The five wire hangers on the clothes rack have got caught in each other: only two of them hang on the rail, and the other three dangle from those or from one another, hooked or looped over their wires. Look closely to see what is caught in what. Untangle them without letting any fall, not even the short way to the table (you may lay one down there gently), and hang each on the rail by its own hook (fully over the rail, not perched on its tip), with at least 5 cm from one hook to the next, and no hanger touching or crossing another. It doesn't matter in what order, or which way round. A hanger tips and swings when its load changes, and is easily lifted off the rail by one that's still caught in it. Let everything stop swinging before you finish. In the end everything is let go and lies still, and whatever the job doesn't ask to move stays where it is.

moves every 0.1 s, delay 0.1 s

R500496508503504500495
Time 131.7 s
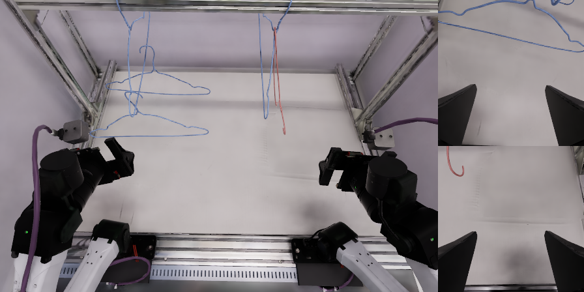C560 R575650319501545589600506496088 L431651324503543590596474509088

R499493516505509499495
R489492527507508497485
R480491535509507496488
R482492533509507497491
R479493532512505496483
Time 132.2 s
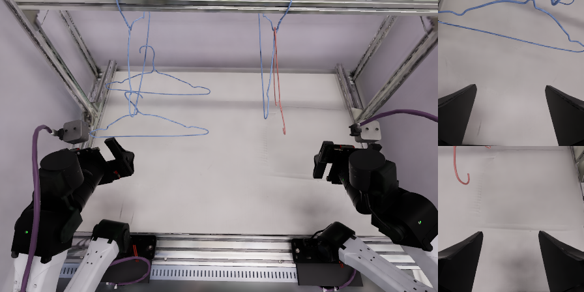C560 R569650325503543590600502496073 L431651324503543590596474509088

R476494530513502496484
R471496529514499495488
R470504528512497492487
R472509525511496491488
R474511521510496491491
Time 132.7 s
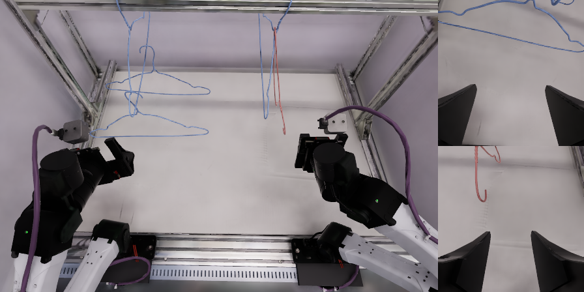C560 R559654334504536593600494498049 L431651324503543590596474509088

R483503515509497494500
R485497515509498496500
R488495515510499497500
R488497514509499497500
R489499512508499497500
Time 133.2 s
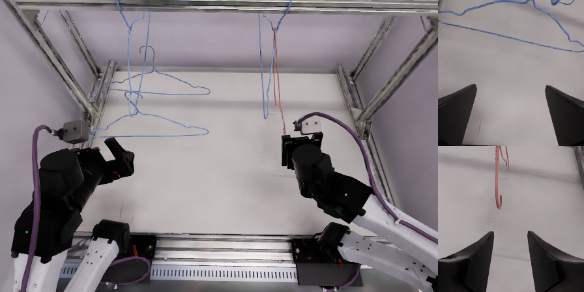C560 R552660340502530595599485503045 L431651324503543590596474509088

R490497510507499497500
R494495507506500498500
R496495506506500499500
R497496506505500499500
R496500506504500498500
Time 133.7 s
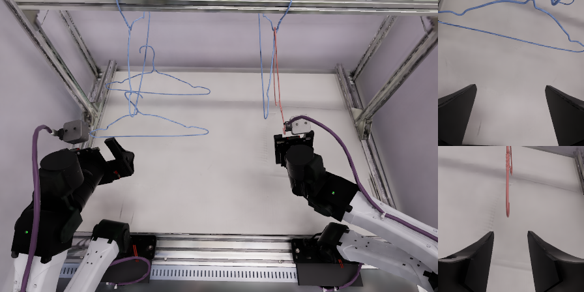C560 R548662343501526596598481505045 L431651324503543590596474509088

R496502506503500497500
R497501505503501498500
R499499504503501498500
R500497502503501499500
R501496501503501499500
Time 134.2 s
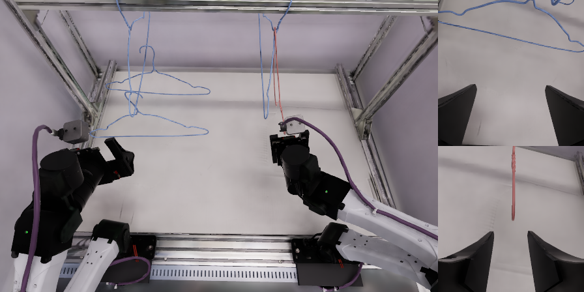C560 R547663345500525597598479505045 L431651324503543590596474509088

R502497500
R502497500
R502498500
R501497500
R500498500
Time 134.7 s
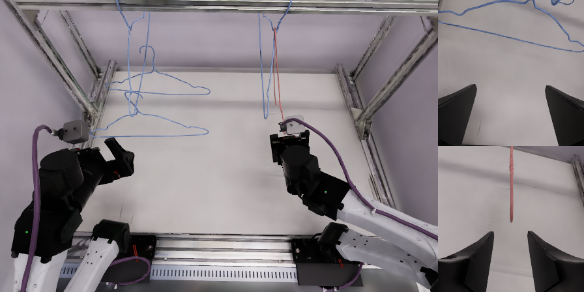C560 R547663345501523597597478504045 L431651324503543590596474509088

hold
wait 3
R497498503501499502500
R495497507502498503500
R496500514502498503500
R497504520501499501500
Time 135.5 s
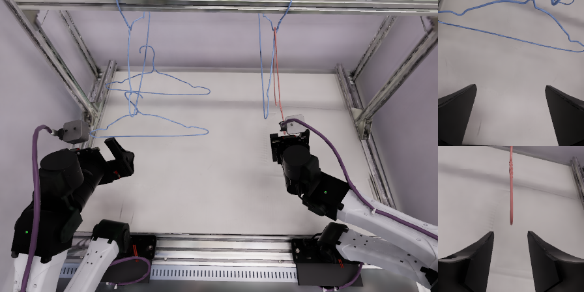C560 R547661346501521598598479504045 L431651324503543590596474509088

R498507517
R499507517499499500494
R499505515499498501494
R500504516499499501495
R499505514
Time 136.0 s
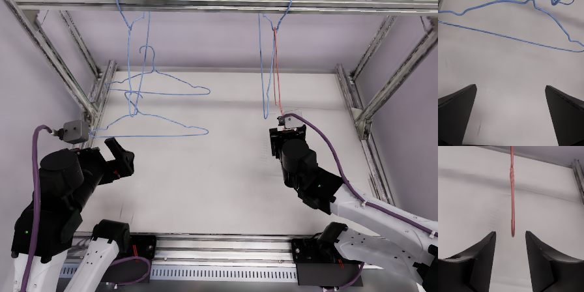C560 R547663351502521598598479503040 L431651324503543590596474509088

R497503512
R498500512
R499499513
R499499512
R499499511500499501495
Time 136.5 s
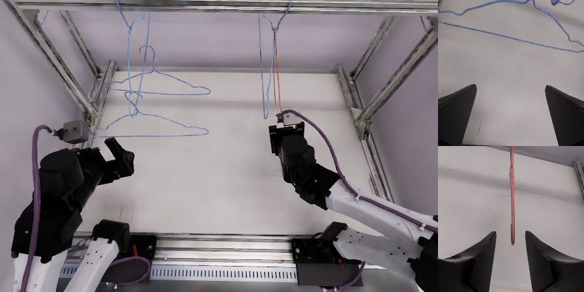C560 R547666354502523597597478503039 L431651324503543590596474509088

R499499509500500501495
R499498508500500501484
R499496507501500501487
R499495506501500501490
R500494506
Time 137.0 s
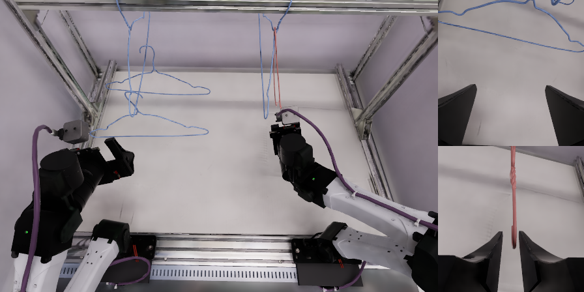C560 R547667355502523597597477503022 L431651324503543590596474509088

R500495506
R500495505
R498494504501499502478
R497493503501499502478
R498495502501499501486
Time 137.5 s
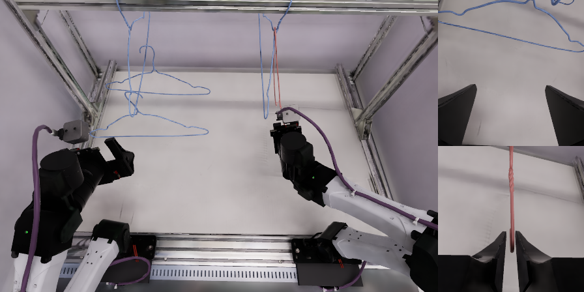C560 R548667357503523597597477503008 L431651324503543590596474509088

R498497501
hold
hold
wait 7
R501499501501499499498
R501498502501498498498
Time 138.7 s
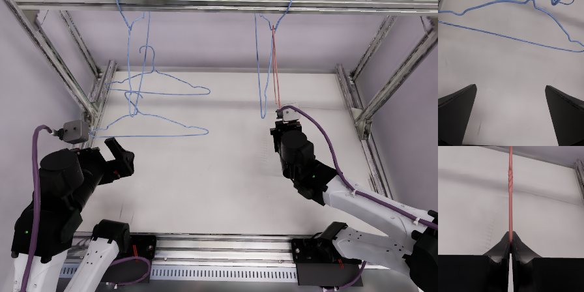C560 R547666357502523597597478503003 L431651324503543590596474509088

R503497504502496497498
R506496505503495496498
R511496506503495495498
R513497505503495494498
R514498503503495493498
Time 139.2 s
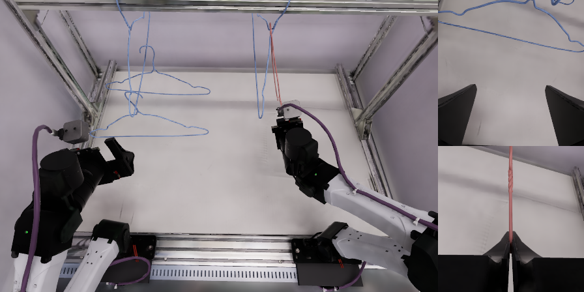C560 R549664360499521598596474506003 L431651324503543590596474509088

R515499502503495493498
R515501501503494493498
R515502501503494493498
R515501501503494493498
R514500502503494494498
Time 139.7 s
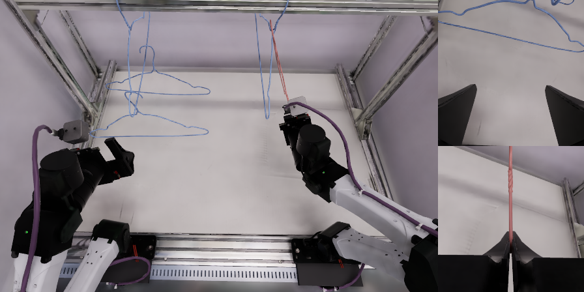C560 R555662362497518598594466509003 L431651324503543590596474509088

R513499502503494494498
R513499502503494494498
R512499501503494494498
R512498501503494493498
R511497501504494493498
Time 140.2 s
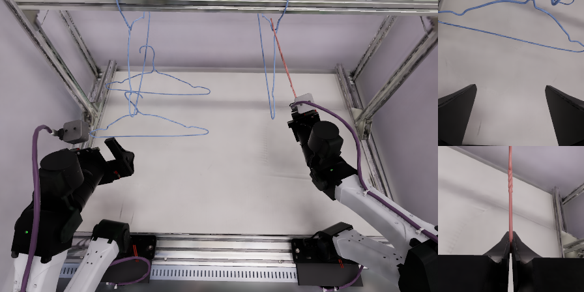C560 R561659365495515599590458511003 L431651324503543590596474509088

R511496501504494493498
R511495502504494494498
R510494502504494494498
R510491502505494494498
R509489503505494494498
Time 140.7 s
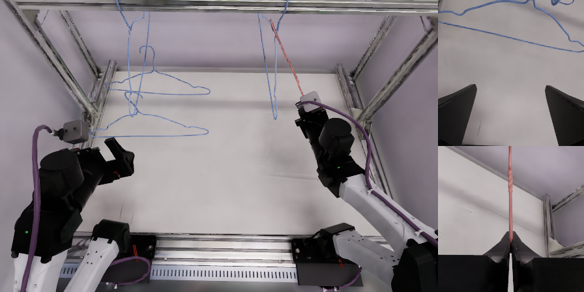C560 R567657367492513599586451514003 L431651324503543590596474509088

R509487503506494494498
R508485504506494494498
R508483505507494494498
R507480506507494494498
R508479508508494494498
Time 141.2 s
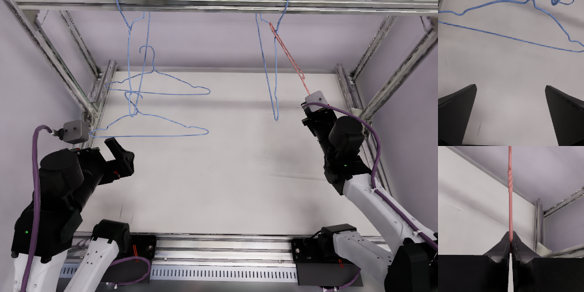C560 R572656369489511599581444516003 L431651324503543590596474509088

R508480508507494493498
R508482509507493493498
R508483508506493492498
R507482508507492492498
R507480507507492491498
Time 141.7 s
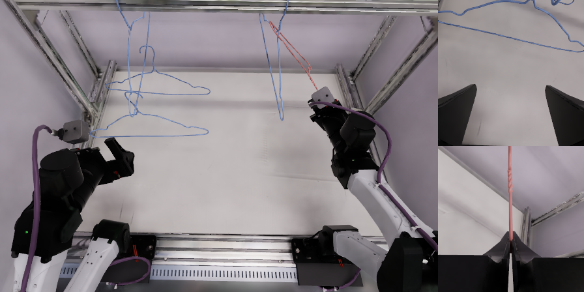C560 R577651372485508599575436517003 L431651324503543590596474509088

R506478506507492490498
R505475505507492489498
R502473503507491488498
R501474502507491487498
R500475501506491486498
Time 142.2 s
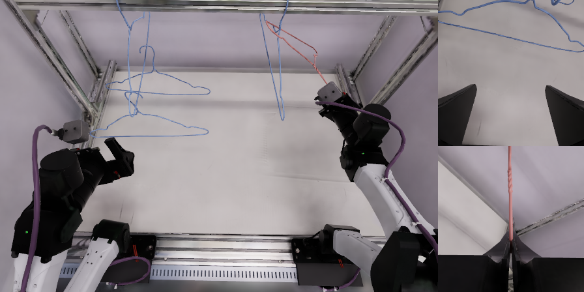C560 R580642375478502598565426516003 L431651324503543590596474509088

R499476501505490485498
R498476503505490484498
R497476504505489483498
R496475507506489481498
R496474510506488480498
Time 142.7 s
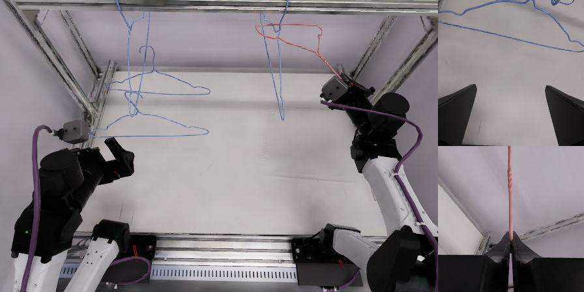C560 R581629377468496595547413512003 L431651324503543590596474509088

R497474511506489481498
R498476511506491484498
R499485507503494489498
R500493505501496494498
R501501502498498498498
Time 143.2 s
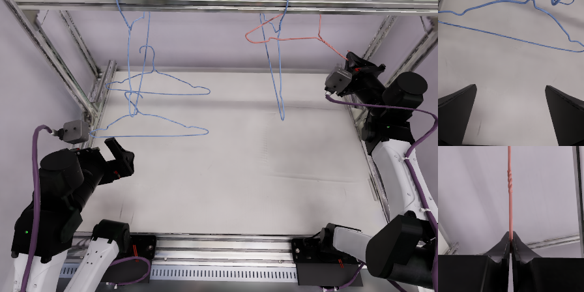C560 R581617381458493591527404506003 L431651324503543590596474509088

R501505501497499500498
R501508500496500501498
R501508500496500502498
R501507500496500502498
R501507500497500502498
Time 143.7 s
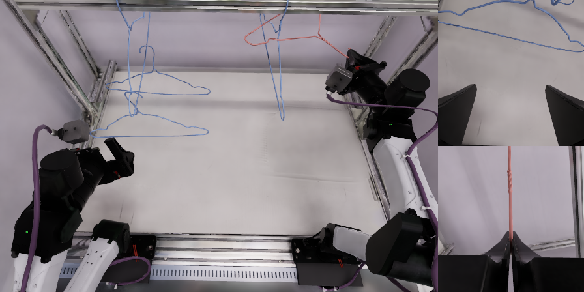C560 R581616382457494590525403505003 L431651324503543590596474509088

R501506500497500502498
R501504500
R501504500
R501503500
R500501500
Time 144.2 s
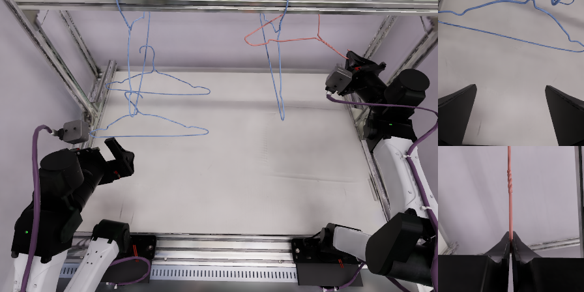C560 R581617382457496590525404507003 L431651324503543590596474509088

R500501500
hold
hold
hold
hold
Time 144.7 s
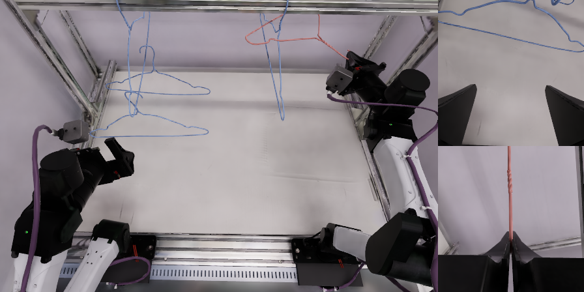C560 R581617382457496590526404508003 L431651324503543590596474509088

R497498500501498498498
R495495501501496497498
R490487504503491494498
R486478506505487491498
R482473508508482490498
R479474508509478489498
R479482511507474491498
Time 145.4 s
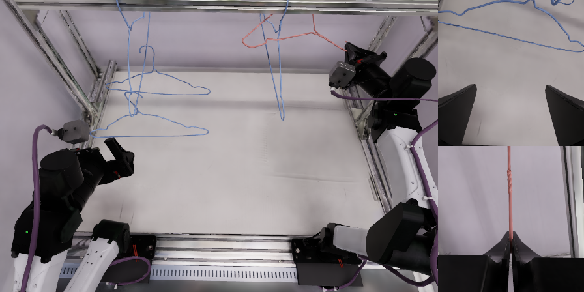C560 R578612384446495584521402507003 L431651324503543590596474509088

R480486513505472493498
R484492515503472497498
R487497516501473500498
R491506521497476504498
R494513526493478507498
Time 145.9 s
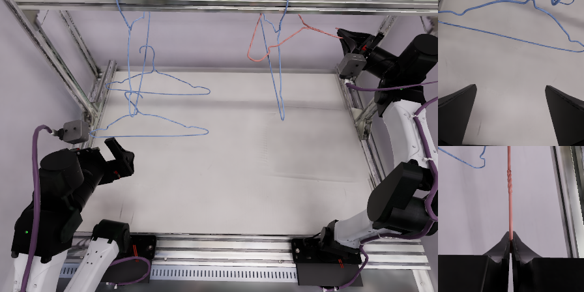C560 R574610393423495563515402510003 L431651324503543590596474509088

R496512521493483506498
R497516520489487507498
R497517519485491506498
R496515513485494504498
R496519508484496503498
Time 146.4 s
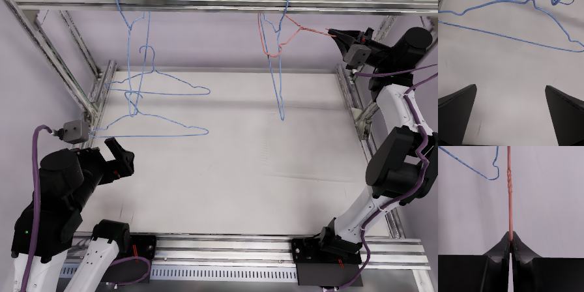C560 R574617403413495549520405525003 L431651324503543590596474509088

R495523499484498503498
R496523495486499501498
R497522492488499501498
R497520489489499500498
R497516485490499500498
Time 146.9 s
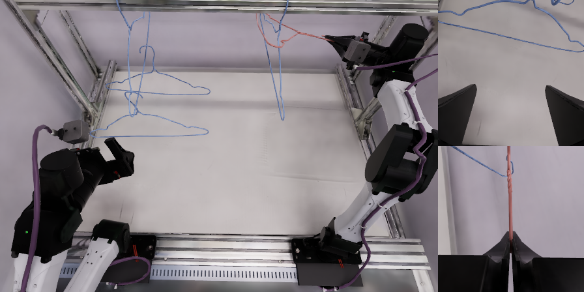C560 R574624404412500548522411540003 L431651324503543590596474509088

R497514482490499499498
R497511477490499499498 L505499507498501502495
R498508473491500499498 L509498514495502504495
R497504469491499499498 L516496522492505509486
R497502466492499498498 L518490527491506513490
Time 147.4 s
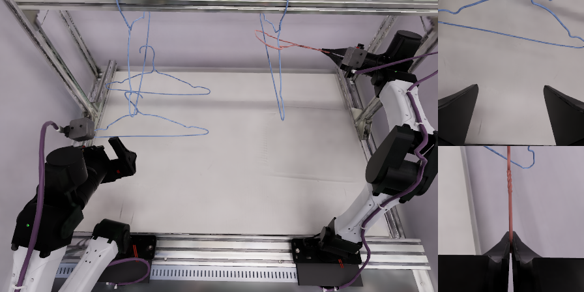C560 R574632401412506548522418552003 L433652326506547588597478506083

R496505459490499498498 L519484522493507516484
R496506454488499499498 L518482515494509518490
R495504447489499499498 L514483506495511520485
R495500442490499499498 L511485501495511520491
R494499439491501499498 L508488499496512521485
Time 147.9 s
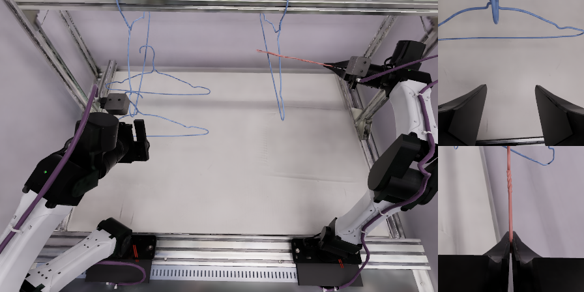C560 R575636389413514547521425562003 L444649333509559580600496492060

R493500437492502500498 L508489498496512521490
R492502445494502500498 L504491498497510518493
R492507446494502501498 L503492498498509516495
R493510449494503502498 L502492498498508515500
R493515446492505502498 L504489498499509515500
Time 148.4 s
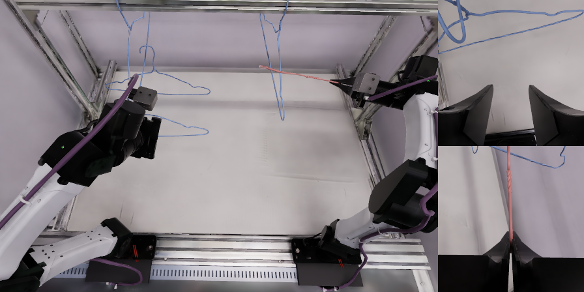C560 R575635372415519550522427565003 L450647334508566575596515476045

R493511457494504502498 L502490499500507512500
R492506457496504502498 L501492499500507512500
R492507456496505502498 L501492498500508513500
R493514450494507503498 L504489499500510514500
R492511457495506502498 L504490500500508512500
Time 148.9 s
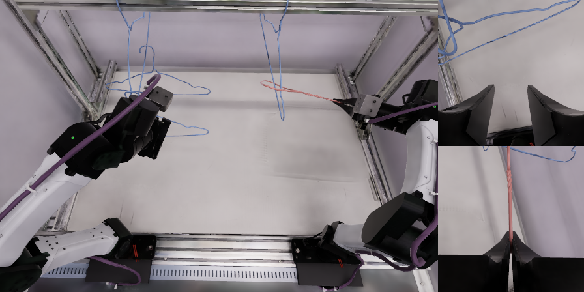C560 R575638357420521556527430566003 L454645334508569572590527465044

R491512457496507502498 L502491500500508513500
R491517457495508502498 L502491499501509513500
R493524454494510502498 L504490499501510514500
R493526457496513500498 L508489500501513517500
R492531460496515499498 L510487501502515519500
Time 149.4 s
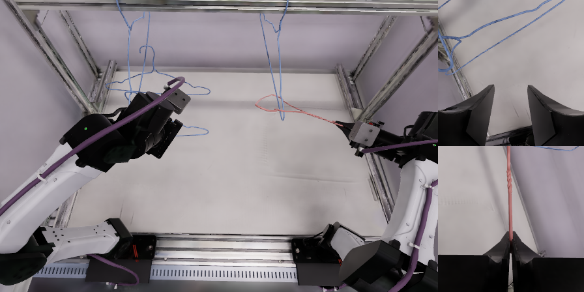C560 R574641341428524566533428562003 L458644335508570571580537453044

R490534474496516498498 L513486502503518521500
R493530488498517497498 L512486501503519522500
R493525506500517497498 L510486502504519522500
R491522516501517498498 L509486502504519522500
R484521522500513498498 L508486502505519521500
